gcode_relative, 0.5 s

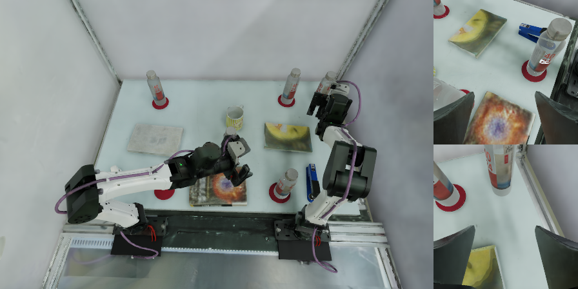R 475 -431 147, 88 -29 -39, -31 -95 1, 87. L 185 -81 207, 42 -83 -35, -89 -46 1, 87. Camera -175 -24 950, 50 5 -86, 4 -100 -3

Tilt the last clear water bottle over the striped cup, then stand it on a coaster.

T1 G91 G1 X35.5 Y-3.1 Z-16.0 A0.0 B0.4 C-1.4 S86.8
T2 G91 G1 X22.7 Y49.4 Z14.2 A0.3 B0.3 C4.9 S87.2
